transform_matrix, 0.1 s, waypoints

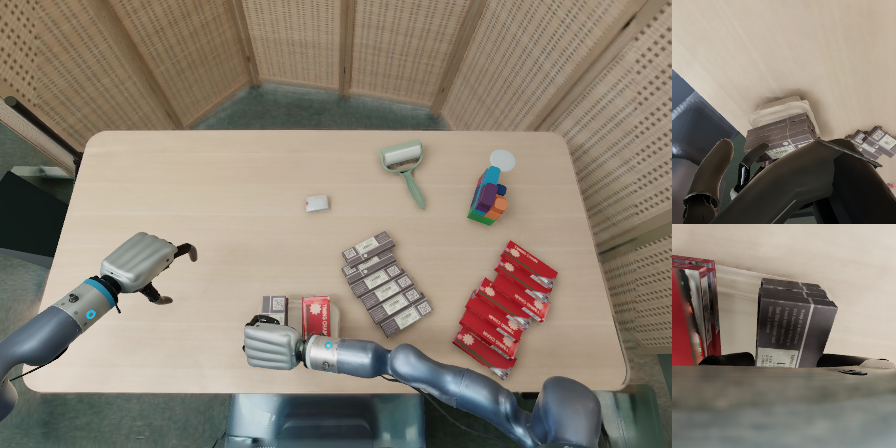R 278 106 106, 17 7 -98, -18 98 4, 47, tips -19 93 120, -37 131 137, -41 83 88, -49 72 69, -62 80 53. L 370 276 212, -18 -43 -88, 92 -39 0, 76, tips 17 77 131, 31 139 140, 31 77 82, 45 70 68, 61 81 61. Camera 223 -27 897, 36 1 -93, 2 -100 0
right matrix: -0.969 -0.182 0.166 0.278 -0.173 0.982 0.071 0.106 -0.176 0.040 -0.984 0.106; gripper: 0.047; thumb: -0.019 0.093 0.120; index: -0.037 0.131 0.137; middle: -0.041 0.083 0.088; ring: -0.049 0.072 0.069; little: -0.062 0.080 0.053
left matrix: 0.344 0.922 -0.180 0.370 0.815 -0.388 -0.430 0.276 -0.466 0.001 -0.885 0.212; gripper: 0.076; thumb: 0.017 0.077 0.131; index: 0.031 0.139 0.140; middle: 0.031 0.077 0.082; ring: 0.045 0.070 0.068; little: 0.061 0.081 0.061

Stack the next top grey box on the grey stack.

right matrix: -0.970 -0.181 0.163 0.278 -0.172 0.983 0.070 0.106 -0.173 0.039 -0.984 0.106; gripper: 0.062; thumb: -0.020 0.091 0.122; index: -0.037 0.134 0.138
left matrix: 0.347 0.919 -0.185 0.371 0.811 -0.393 -0.434 0.276 -0.472 0.001 -0.882 0.212; gripper: 0.082; thumb: 0.017 0.078 0.130; index: 0.031 0.138 0.140
